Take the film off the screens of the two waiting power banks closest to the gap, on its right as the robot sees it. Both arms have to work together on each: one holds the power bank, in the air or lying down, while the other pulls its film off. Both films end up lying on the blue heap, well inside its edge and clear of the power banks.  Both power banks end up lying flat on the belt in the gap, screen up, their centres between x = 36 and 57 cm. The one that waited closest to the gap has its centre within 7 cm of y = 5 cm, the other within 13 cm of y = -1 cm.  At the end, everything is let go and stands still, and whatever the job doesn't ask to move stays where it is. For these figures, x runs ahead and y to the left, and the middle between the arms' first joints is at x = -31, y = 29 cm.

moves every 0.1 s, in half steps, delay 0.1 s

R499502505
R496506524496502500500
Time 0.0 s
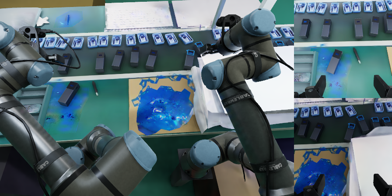C559 R568649396495587549600503505088 L391654384496589546600502506087

R490512548493504500500
R484520578488506500500
R483534602486508499500
R483552625481510500500
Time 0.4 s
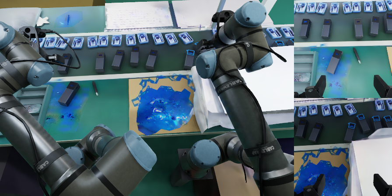C559 R566653408497590544600503502088 L391654384496589546600502506087

R485572640478512499500
R486594654477514500500
R492618660475514501500
R500642662473516502500
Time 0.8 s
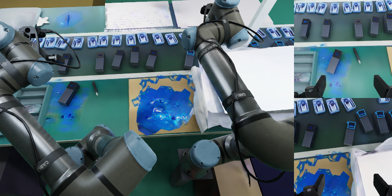C559 R563672438500596529600502492088 L391654384496589546600502506087

R508662655473516502500
R514680646475516501500
R521692630476514503500
R525694611478514502500
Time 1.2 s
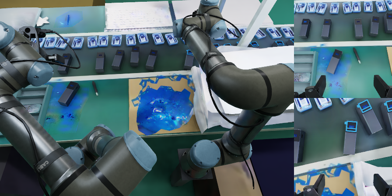C559 R565700461501599515599501484088 L391654384496589546600502506087

R529690590479514504500
R528672569482512501500
R527648552485510502500
R521614534489508502500
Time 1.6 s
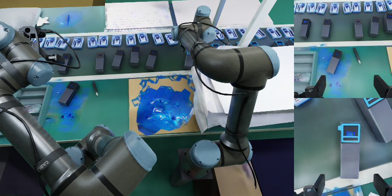C559 R570732475500600503597500476088 L391654384496589546600502506087

R514572519494504501500
R508530509
R502506503
hold
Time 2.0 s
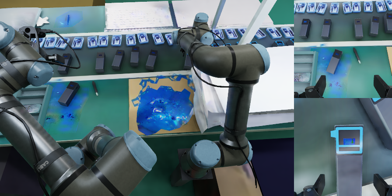C559 R571741478500600500597500475088 L391654384496589546600502506087

hold
hold
R502508496499500498486
R503516493499500498486
R503526493499500498487
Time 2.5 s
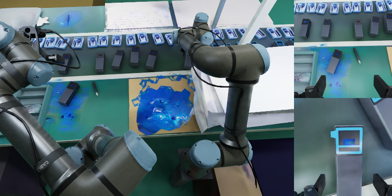C559 R572742477500600500597499475073 L391654384496589546600502506087

R499532498
R499534498
R497536499
R499530498
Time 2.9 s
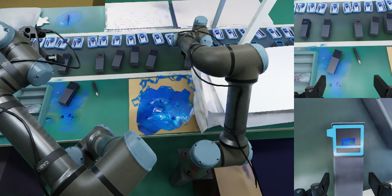C559 R572748477501600499597499475074 L391654384496589546600502506087

R498520501500500500460
R500508500500500500460
R500502500500500500460
R500502500500500500460
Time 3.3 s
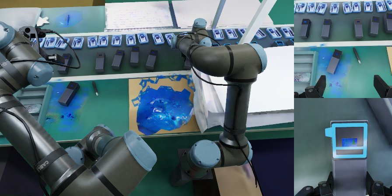C559 R572750477500600500597499475056 L391654384496589546600502506087

R500502500500500500460
R500502500500500500460
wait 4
R495462499
R490424499
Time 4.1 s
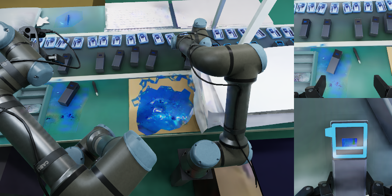C559 R572749476500600499597499475056 L391654384496589546600502506087

R481412500499488510490
R476430503498474520490
R469450500498464527490
R467450499498464527490
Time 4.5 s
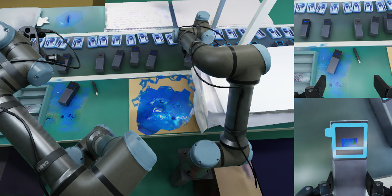C559 R567735476489599496599510490056 L391654384496589546600502506087

R464452499498466527490
R464450499496466528490
R466454497496466528490
R465456496496464528490
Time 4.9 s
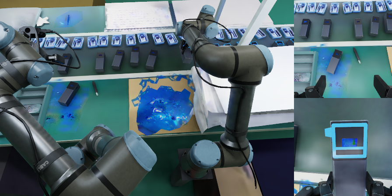C559 R561728475475596490596525508056 L391654384496589546600502506087

R466456497498466527490
R464456499495466526490
R464456499495466526490
R464456499495464526490
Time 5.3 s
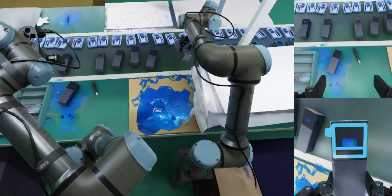C559 R554719474461590479585543529056 L391654384496589546600502506087

R465456496498464527490
R465456496498466527490
R473468498498474520490
R483478499498484513490
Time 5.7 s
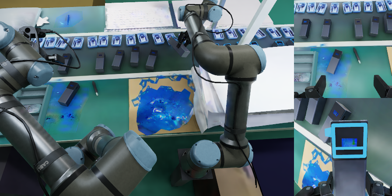C559 R548713474454583470571556544056 L391654384496589546600502506087

R493490500499494505490
R496494500
hold
hold
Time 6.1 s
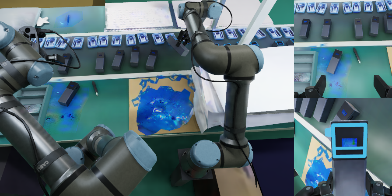C559 R548712474453582468569557545056 L391654384496589546600502506087

hold
hold
L500500500497494483460
L502500499493490469460
L500498500495490473460
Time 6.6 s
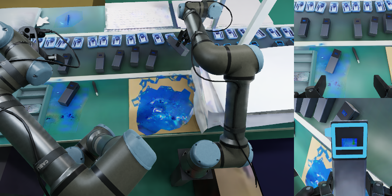C559 R548712474452582468569557545056 L391654384502590544599493509071

L500500500498496489460
L500500500500500500460
L500500500500500500467
L500500500500500500477
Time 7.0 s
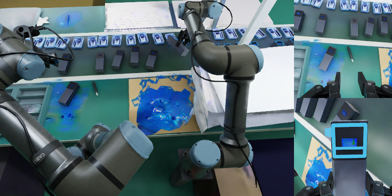C559 R548712474452582468569557545056 L391654384506590544599488511020

L500500500500500500493
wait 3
L500498504
L500494519501498497500
L500488542502496496500
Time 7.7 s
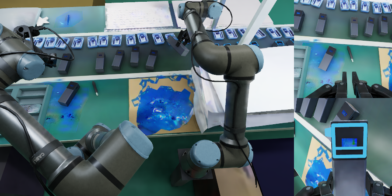C559 R548712474452582468569557545056 L391654385506590544599488511013

L500484566503496493500
L507480589504494491500
L514480611503494486500
L527482633506492482500
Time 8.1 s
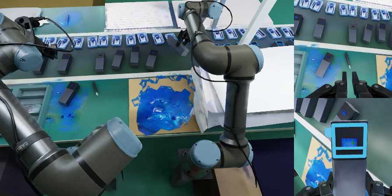C559 R548712474452582468569557545056 L392650400509588546597482515013

L542490653505492481500
L564498670504490479500
L588508683503492477500
L614520691503492475500
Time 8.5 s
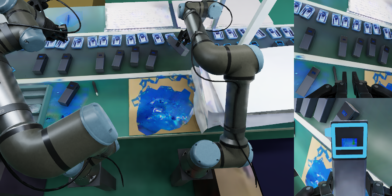C559 R548712474452582468569557545056 L405650433519585549592468520013

L643534692501492471500
L673548687498492471500
L702560677496492470500
L726574660494494471500
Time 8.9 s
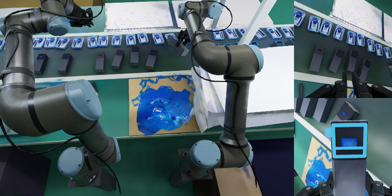C559 R548712474452582468569557545056 L431657463530581550585454524013

L745586637491494470500
L754596610490496471500
L758600582488496470500
L754602556488498472500
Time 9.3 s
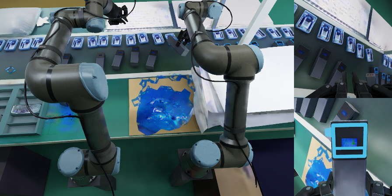C559 R548712474452582468569557545056 L476674485543578546574440530013

L742600533487498475500
L719596514488498480500
L691586498487498482500
L658572490489500486500
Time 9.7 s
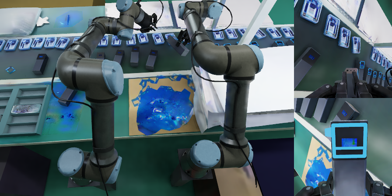C559 R548712474452582468569557545056 L520693489554574540564433537013

L618554489491500489500
L572534491496500493500
L532514495
L510502497
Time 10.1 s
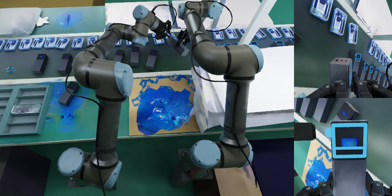C559 R548712474452582468569557545056 L532699487557573538561432539013

hold
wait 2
L508506505
L511512510
L513516513
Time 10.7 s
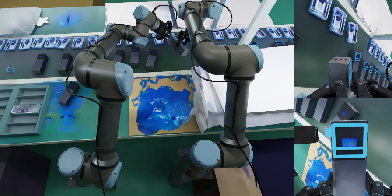C559 R548712474452582468569557545056 L534700488557573538561431539013

L511516510
L509510506500500500486
L504506502500500500486
L501500502500500500486
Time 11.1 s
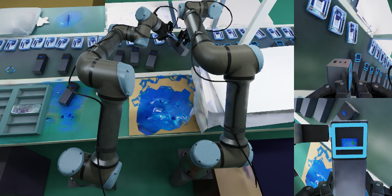C559 R548712474452582468569557545056 L535702489557573538561431539002

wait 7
L504494502
L508488505
L515476510
L518470510
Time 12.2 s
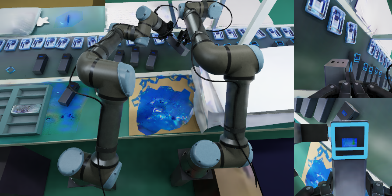C559 R548712474452582468569557545056 L537699490557573538561431539002

L507456503
L490448492
L460436473
L439430462
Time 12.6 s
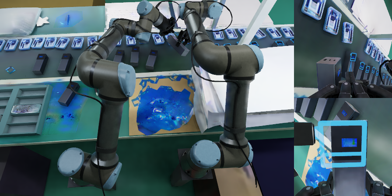C559 R548712474452582468569557545056 L534690488557573537561432539002

L427432453
L427432453
L426436451
L426436451
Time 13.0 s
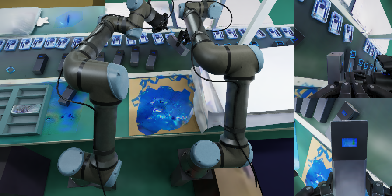C559 R548712474452582468569557545056 L521679479557573538561432539002

L452456468
L478478487
hold
hold
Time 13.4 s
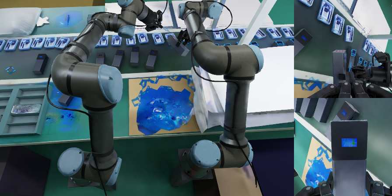C559 R548712474452582468569557545056 L517676476557573537561432539002

hold
L500504496
L502522485500504500498
L506550468500508500498
L510576447500514500498
L512598427500518500498
L512614404501522497498
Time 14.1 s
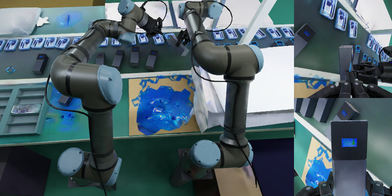C559 R548712474452582468569557545056 L518688469560573533564432535002

L513626382501524497498
L512632362500524496498
L509632345500524496498
L504628326501526495498
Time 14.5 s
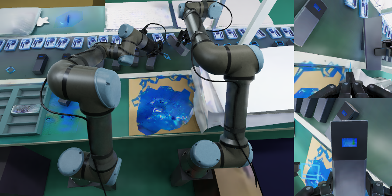C559 R548712474452582468569557545056 L520715441566571522567430524002

L501618314503526493498
L499606306503526493498
L496592306502524492498
L494576309502522492498
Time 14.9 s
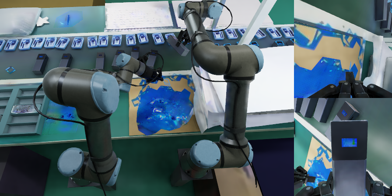C559 R548712474452582468569557545056 L519734407572568512567427513002

L492560322502518492498
L492544341501516495498
L493530366501514495498
L494518398502510496498
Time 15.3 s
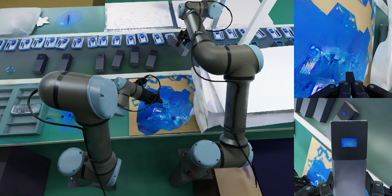C559 R548712474452582468569557545056 L518742379576565505565424506002

L496510437502506496498
L499504472
L500500493
hold
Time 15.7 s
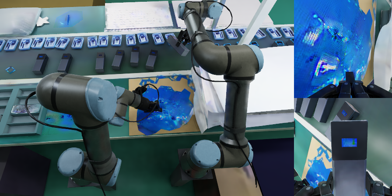C559 R548712474453582468569557545056 L517743374576564505564423504002

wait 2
R497506502501500497490
R493524504501504490490
R486550511501508478490
R480572517501516467490
R474584523504522460490
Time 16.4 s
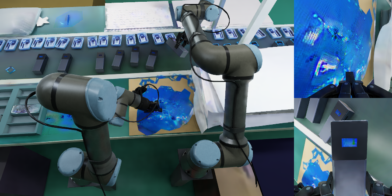C559 R545721476463589472579546540056 L517743374577564505564423504002

R472594524508528455490
R470590528513530457490
R469584530518534456490
R469574530521536461490
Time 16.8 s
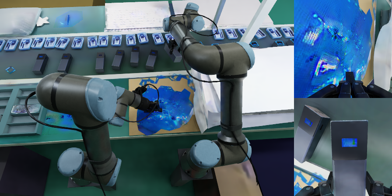C559 R540738481485598484595519525056 L517743374577564505564423504002

R471564525521536466490
R476548522521532473490
R480534517519524481490
R487518510513516490490
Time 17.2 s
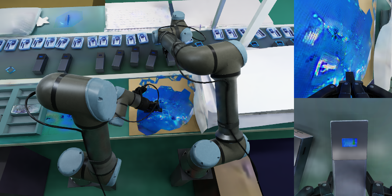C559 R536747485499600498600501508056 L517743374577564505564423504002

R493506504507506496490
hold
R498496501
R498496501
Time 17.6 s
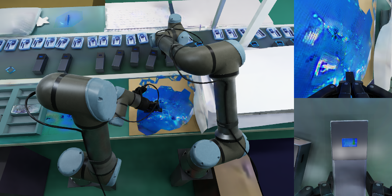C559 R536748485500600500600500506056 L517743374577564505564423504001

R498496501
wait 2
R498506501
R498514501
R500514500500502500518 L500500500500500500516
R502512499497502499518 L500500500500500500516
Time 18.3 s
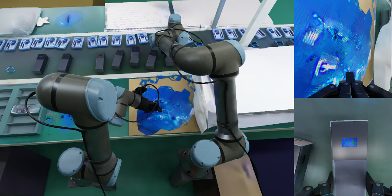C559 R535748485500600501600500506056 L517743374577564505564423504001

R502506499497500499518 L500500500500500500516
R502506499498500501511
R501508497
R501508497
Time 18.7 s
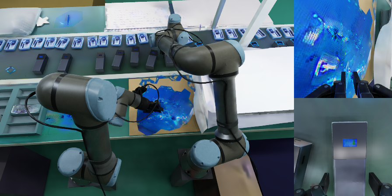C559 R535749485500600500600500506074 L517743374577564505564423504017

R502504499
hold
hold
hold
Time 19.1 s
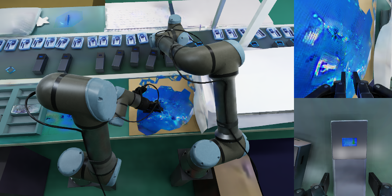C559 R535749485500600500600500506074 L517743374577564505564423504017

hold
R500460500 L478466499
R500420500 L456430497
R500386500 L440396497
R499384503 L439392495
R498424501 L460430499
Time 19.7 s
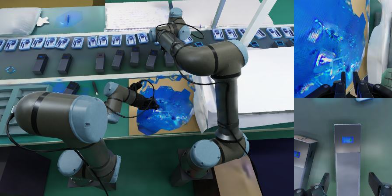C559 R535734485500600499600500506074 L508728373576564504564423504017

R498464501 L482468501
R500496500
R500496500
R500496500
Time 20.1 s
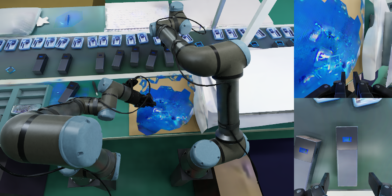C559 R535729485500600500600500506074 L506724373577564505564423504017

hold
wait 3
R518502506500498500500
R560510522500492500500
R621520541500486500500
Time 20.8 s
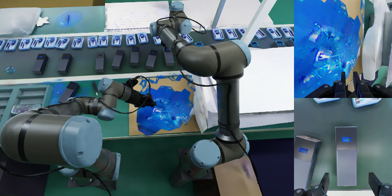C559 R539729486499600500600501507074 L506724373577564505564423504017

R677532552499482498500
R713538550499478498500
R728540539499476498500
R717540525500478500500
